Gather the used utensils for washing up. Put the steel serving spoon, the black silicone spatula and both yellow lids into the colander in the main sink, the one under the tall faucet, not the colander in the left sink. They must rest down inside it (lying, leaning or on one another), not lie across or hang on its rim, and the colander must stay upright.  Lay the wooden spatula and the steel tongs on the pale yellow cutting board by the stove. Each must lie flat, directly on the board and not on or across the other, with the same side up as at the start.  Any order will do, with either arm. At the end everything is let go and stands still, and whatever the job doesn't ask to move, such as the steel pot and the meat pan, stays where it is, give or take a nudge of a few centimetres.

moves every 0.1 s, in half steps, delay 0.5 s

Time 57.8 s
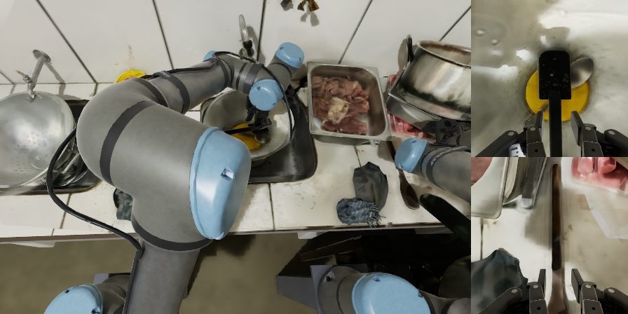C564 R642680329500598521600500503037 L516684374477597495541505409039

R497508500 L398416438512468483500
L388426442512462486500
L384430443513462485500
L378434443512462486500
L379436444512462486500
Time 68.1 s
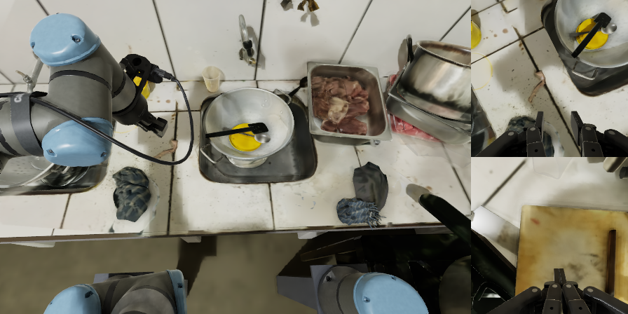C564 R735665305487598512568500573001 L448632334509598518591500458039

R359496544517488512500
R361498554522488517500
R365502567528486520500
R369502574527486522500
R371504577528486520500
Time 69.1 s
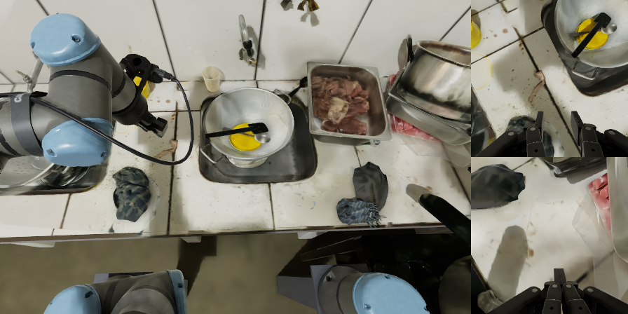C564 R674663320473592526556493582001 L448632334509598518591500458039

R408536586520488517500
R431550584515490513500
R459548570510494510500
R469540555508494509500
R485518531504496504500
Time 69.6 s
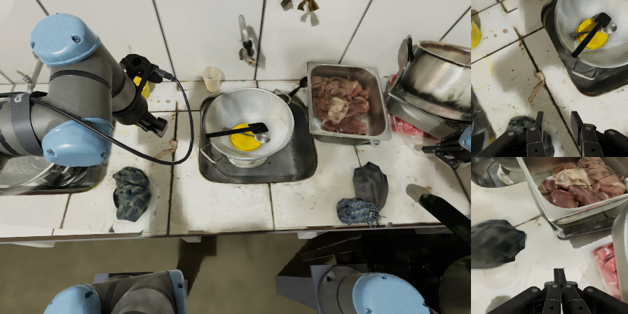C564 R646664338455579541549484585001 L448632334509598518591500458039

R491508514
hold
hold
hold
R490512510
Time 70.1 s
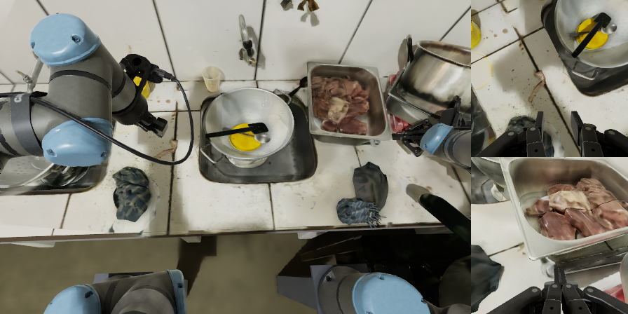C564 R633673354445570546546479587001 L448632334509598518591500458039

R481522515
R476530518
R477530514
R481526512
R484522510
R486520508
R486520508
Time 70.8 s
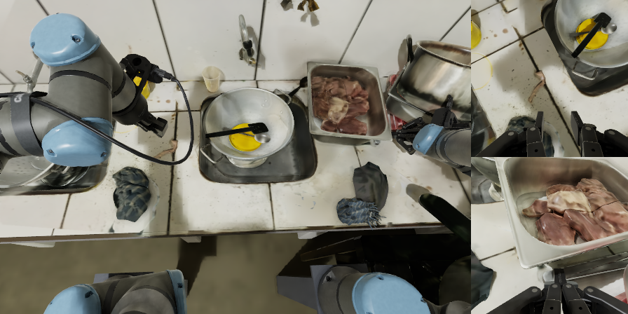C564 R631675357445570546545479587001 L448632334509598518591500458039

R490514504
R494508500
R499504499
hold
hold
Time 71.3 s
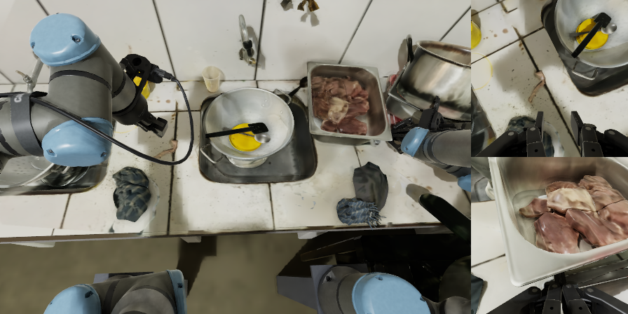C564 R627680360445570546545479587001 L448632334509598518591500458039

hold
hold
hold
hold
R500502500
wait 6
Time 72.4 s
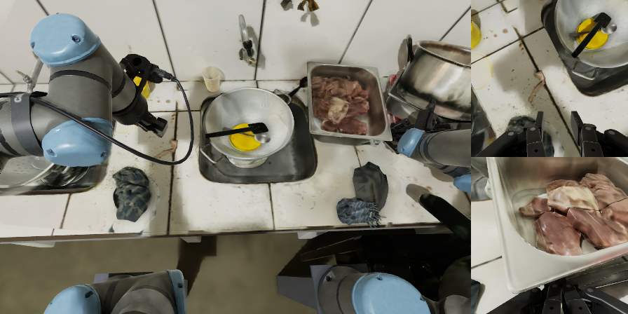C564 R626681360445570545545479587001 L448632334509598518591500458039

hold
R500510500
R500512500
R499512499
R500506497
R509506494499502496500
R518506493497502491500
R527506491499504487500
R528506489499504487500
R520504492497504491500
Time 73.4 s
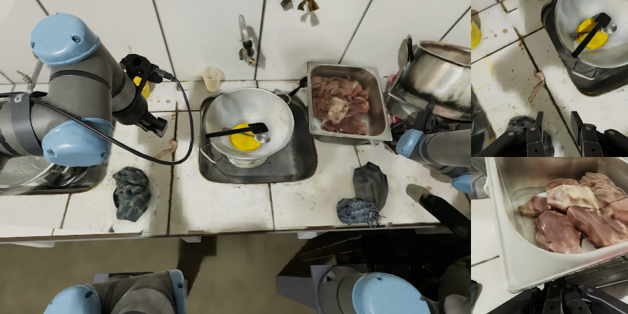C564 R626682361445570546545478587001 L448632334509598518591500458039

R518504493496502493500
R518504493497502494500
R518502493500502492500
R518502493500502492500
R516500496499502493500
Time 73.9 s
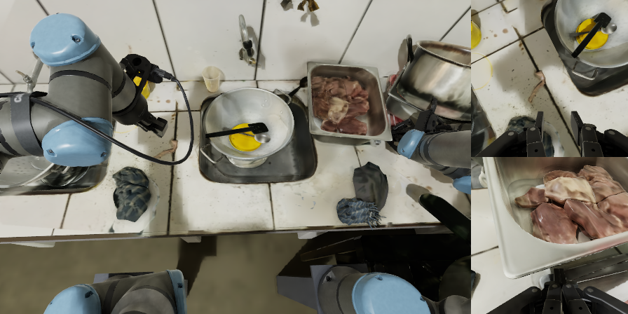C564 R630682360451573547545475586001 L448632334509598518591500458039

R514500497500502494500
R514500497500502494500
R511502497
R513504496500502494500
R511504497
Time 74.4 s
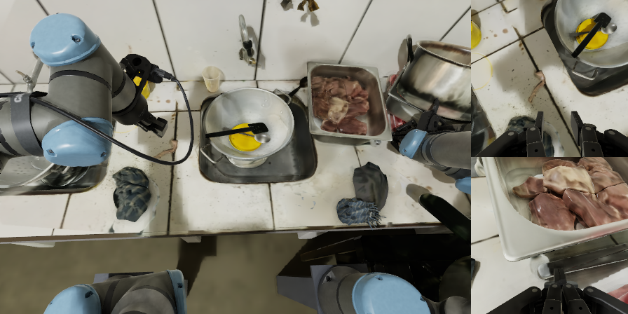C564 R634683359456576547545474585001 L448632334509598518591500458039

R510504496
R509504497500500497500
R509504497
R507504499
R504504499500502497500
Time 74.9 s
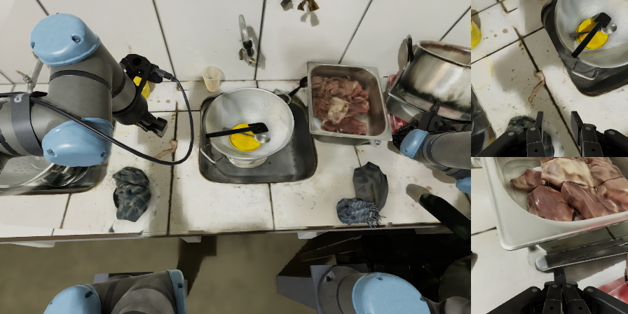C564 R636683359459578547545472585001 L448632334509598518591500458039

R507504499
R506506497
R506504497499500499500
R507504499
R509504497499500496500
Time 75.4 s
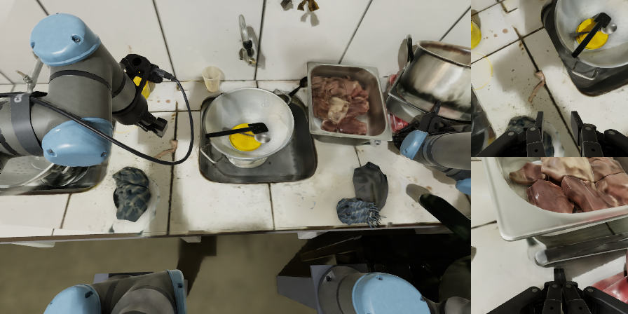C564 R638684359461579548544471585001 L448632334509598518591500458039

R507504499
R507504499
R504504499500502497500
R504504499
R503504497
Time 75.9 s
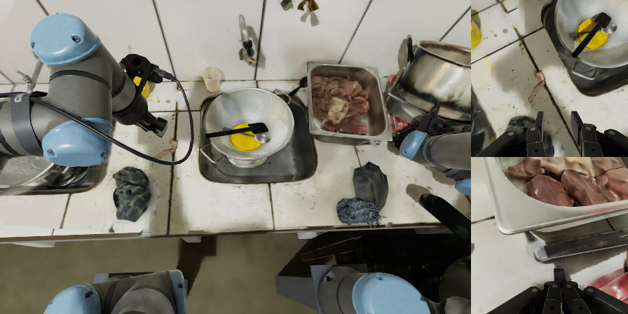C564 R639685358463580547544470585001 L448632334509598518591500458039

hold
R500504497
R500506497
R500500500
hold
